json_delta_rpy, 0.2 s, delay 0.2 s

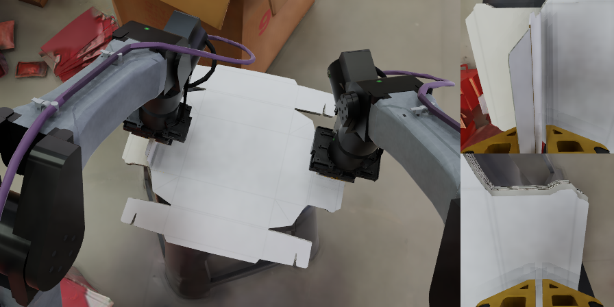R 350 -140 22, -3 4 -100, -15 -99 -3, 0. L 380 162 40, -1 21 -98, -14 -97 -21, 9. Camera 118 7 700, 34 4 -94, 10 -99 0

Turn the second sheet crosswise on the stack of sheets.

{"right": {"position": {"x": 0.5, "y": -0.6, "z": 1.6}, "rotation": {"roll": -0.1, "pitch": -0.5, "yaw": -0.1}}, "left": {"grip": 0.09}}
